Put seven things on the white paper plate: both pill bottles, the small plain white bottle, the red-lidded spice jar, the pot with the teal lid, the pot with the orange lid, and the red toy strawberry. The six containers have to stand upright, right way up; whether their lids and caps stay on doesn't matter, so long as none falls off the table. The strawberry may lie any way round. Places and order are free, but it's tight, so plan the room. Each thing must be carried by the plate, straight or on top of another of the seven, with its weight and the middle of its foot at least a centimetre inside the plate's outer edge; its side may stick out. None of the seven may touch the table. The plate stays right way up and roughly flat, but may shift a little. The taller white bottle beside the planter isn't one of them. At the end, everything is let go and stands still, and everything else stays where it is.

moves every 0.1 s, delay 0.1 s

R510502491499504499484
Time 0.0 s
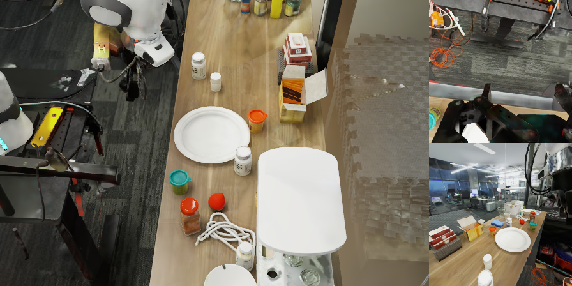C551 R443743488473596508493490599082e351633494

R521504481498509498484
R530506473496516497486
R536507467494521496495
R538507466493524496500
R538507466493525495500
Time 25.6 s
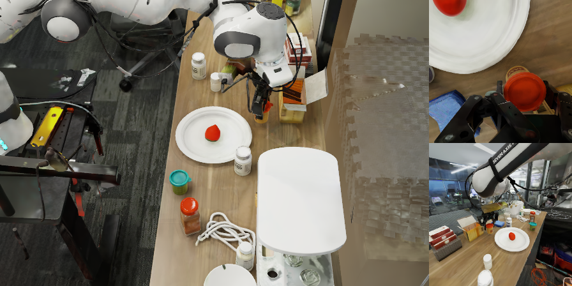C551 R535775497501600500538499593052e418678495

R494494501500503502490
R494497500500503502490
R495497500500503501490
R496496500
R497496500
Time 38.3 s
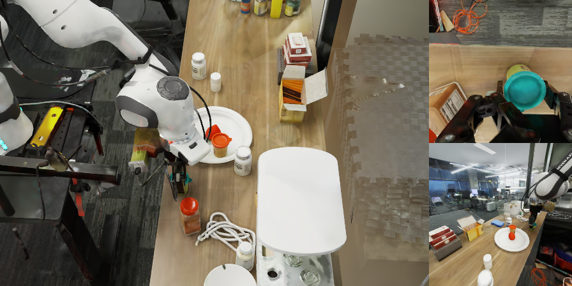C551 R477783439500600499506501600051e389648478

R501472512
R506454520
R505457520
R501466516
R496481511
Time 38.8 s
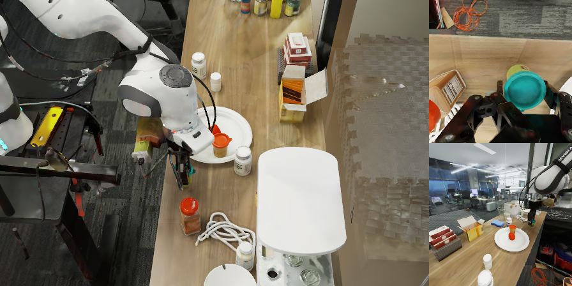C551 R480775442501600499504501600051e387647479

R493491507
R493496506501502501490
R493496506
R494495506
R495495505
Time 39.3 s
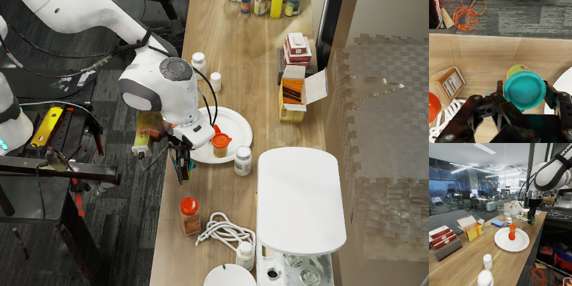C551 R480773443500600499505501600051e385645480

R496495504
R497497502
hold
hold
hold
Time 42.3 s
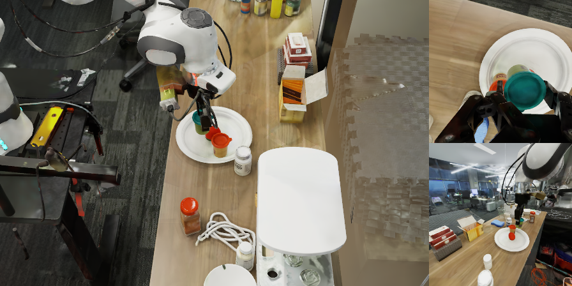C551 R493762477502600503485498599051e385644488

R518496538497491503490
R518499538497492503490
R520501538497493503490
R519513532497495502490
R519524526497497502490
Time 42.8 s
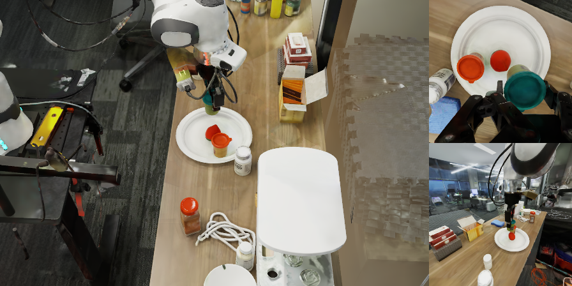C551 R500761493502600503473498596051e389646491

R515535514497498502490
R514539505497500502490
R513535500497500501490
R512530498497500500490
R510524497497500500490
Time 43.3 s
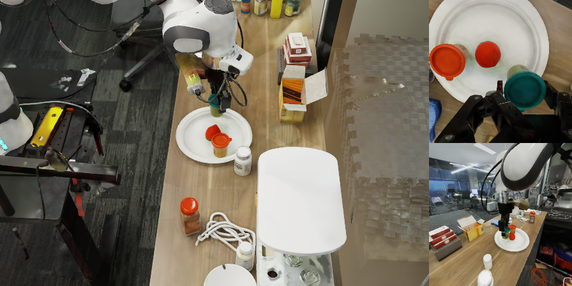C551 R503773499499600503471497596051e397652492

R508519497496500499490
R507516497496501499490
R506513497496501499490
R506512497497500499490
R505511497497500500490
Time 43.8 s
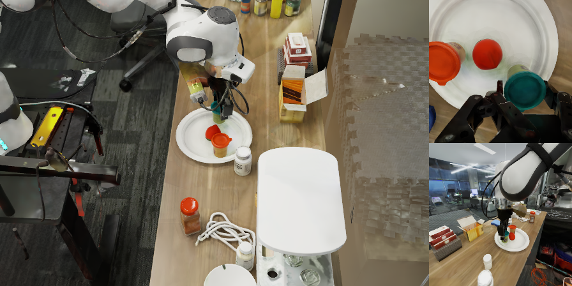C551 R504778499500600503471497596051e400655492

R505512497496500500490
R505512497496500500490
R505509496496500499490
R505506497496500499490
R504504496496500499490
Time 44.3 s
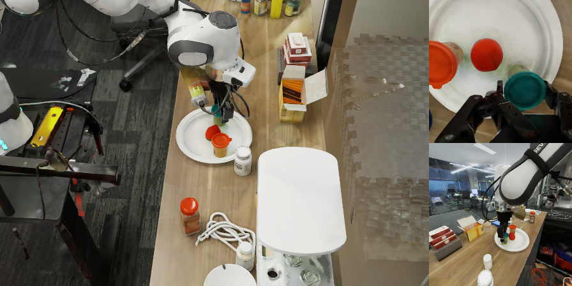C551 R505782499499600503471497596051e402656492

R503502496496500499490
R503502496496500499490
R503502496496500499490
R502502498
R502502499
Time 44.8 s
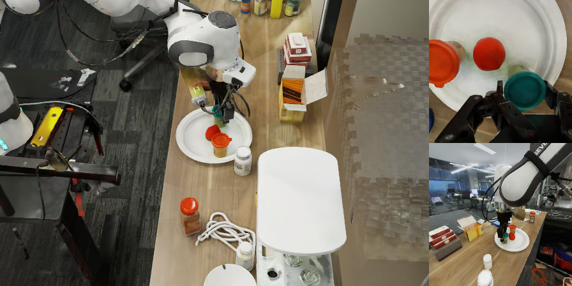C551 R505782498500600501471499596051e402657492

hold
hold
hold
hold
hold
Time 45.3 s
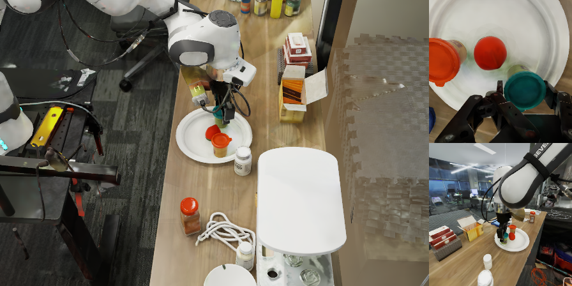C551 R506782498500600500471501596051e403657493

hold
hold
R499501501501500501514
R499502500501500501513
R499501500501500501513
R499500501501500501509
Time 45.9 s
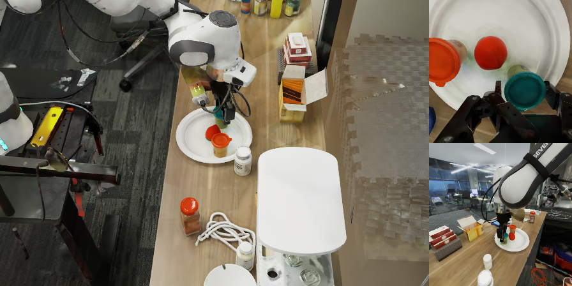C551 R506783498500600500471501596059e403657493

R499484501
R498468500
R496451503
R493437506
R489445519501503502491
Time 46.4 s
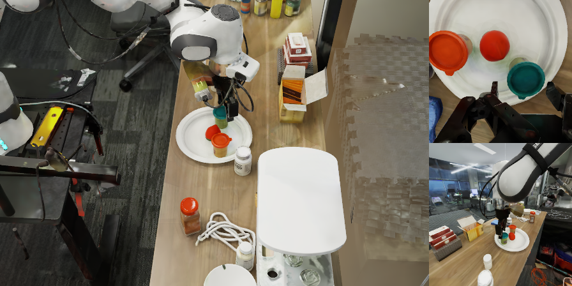C551 R508776497501600499472501596064e401656493

R485459531502505502491
R483483542502508502492
R482501546502511502500
R481512546502512503500
R482516544502513502500
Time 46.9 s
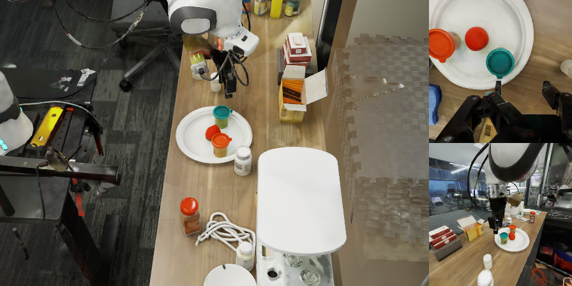C551 R507764508502600499479502598055e397651497

R485517543502513501500
R488518542502513501500
R489517540501512500500
R491516535501511500500
R492513529501510500500
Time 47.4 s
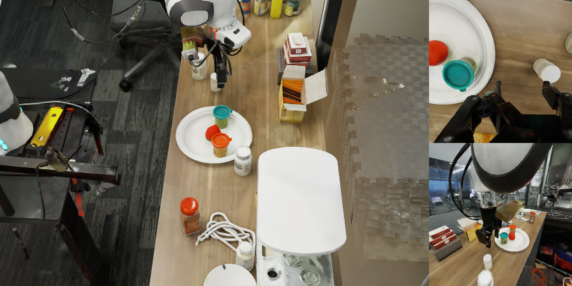C551 R503771526500600499496501600055e398653502

R493509517501507500500
R494507512501505500500
R495506510501504500500
R495506510501504500500
R495506512501503500500
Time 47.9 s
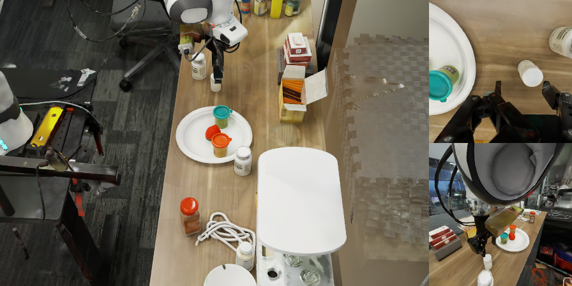C551 R502773531500600499502501600055e399654504

R495506512
R495506511500503500500
R496506511
R496505509
R497504505
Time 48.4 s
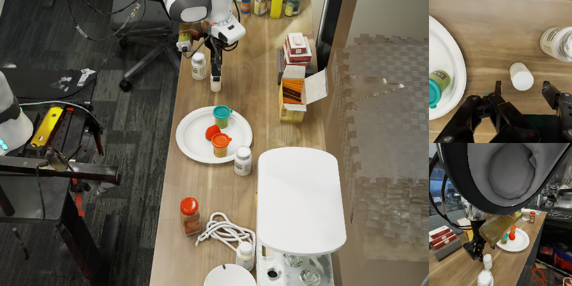C551 R501775535500600500505500600055e399654506

R498502502
R499502500
hold
hold
R498501501
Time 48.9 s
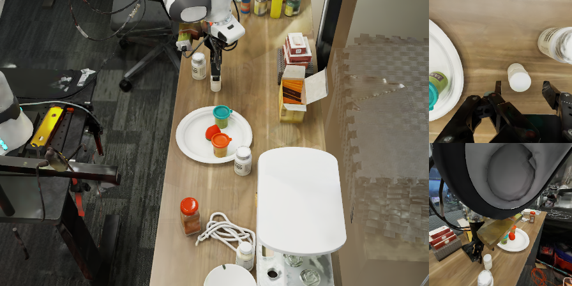C551 R501775536500600499505501600055e399655506

R498501501
R498500501
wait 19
R503510500
R506521500
R508526500
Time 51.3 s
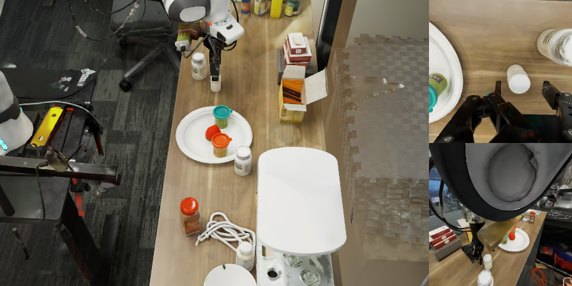C551 R501776536500600499506501600055e400655507

R510529501
R510524501500500500460
R509518502500500500460
R509511502500500500460
R510508502500500500460
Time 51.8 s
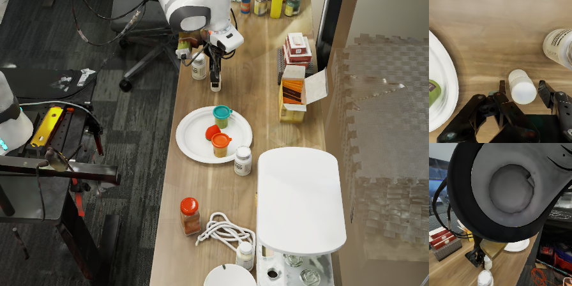C551 R501782536500600500506500600041e402657507

R510505502500500500463
R510505502500500500467
R505500499500500500467
R500495497500500500467
R497478489
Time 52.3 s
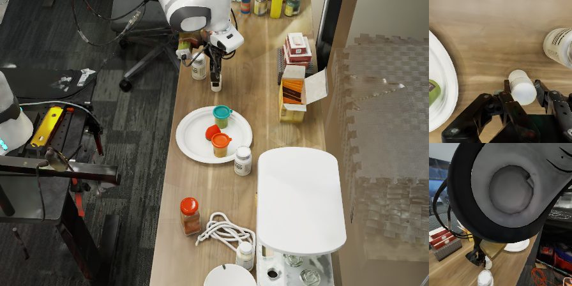C551 R501783536500600500506500600033e402657507

R494461481
R493463482
R490472486
R488486491
R489496495500498502490
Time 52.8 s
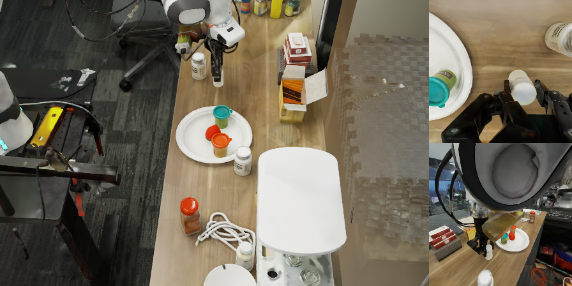C551 R502773532502600500508500600033e398653505

R492500497
R496500499
hold
R501498501
R501498501
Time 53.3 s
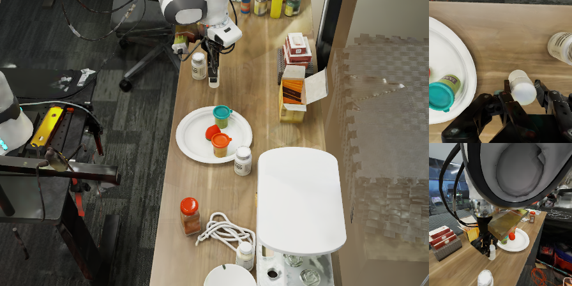C551 R499773531500600500506500600033e397652505

R501499502
hold
hold
hold
hold
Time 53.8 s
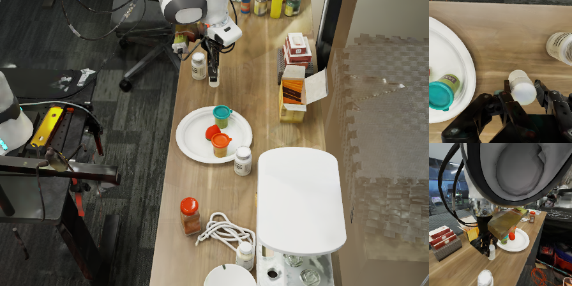C551 R499773531500600500506500600033e396652504

hold
R497500487
R492499475
R488499463
R484497457
R483497456
R483496458
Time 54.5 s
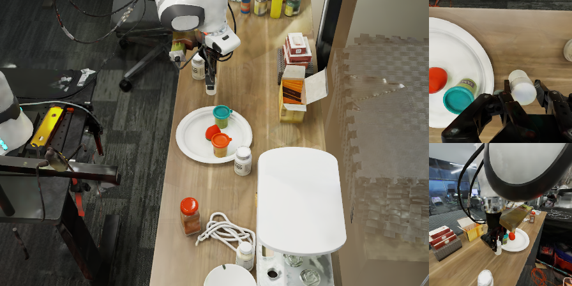C551 R496773521498600500506500600033e395650501

R484497459
R485498459
R485498459
R486498458
R486498458
